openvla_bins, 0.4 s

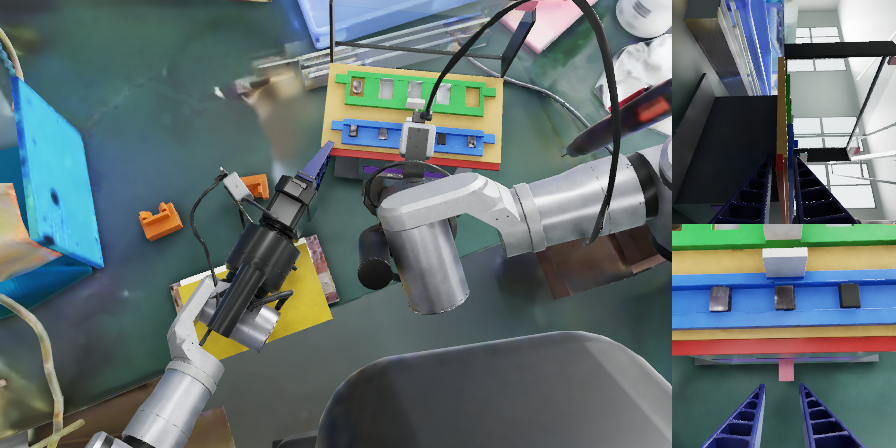R 105 -64 859, 5 -38 92, 100 10 -1, 28. L -12 -114 865, 44 -87 22, 0 -24 -97, 19. Camera 919, 0 -24 -97

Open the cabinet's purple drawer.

129 129 147 128 128 129 76 128 128 128 128 128 128 43
